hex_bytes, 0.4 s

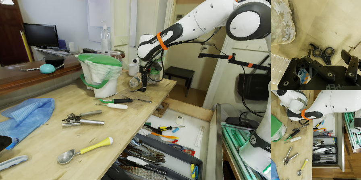R 77 395 816, 2 100 -2, 3 -2 -100, 82. Camera 410, 2 45 89, 100 -5 0

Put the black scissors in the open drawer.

8007FC87D80B7FA7ED126
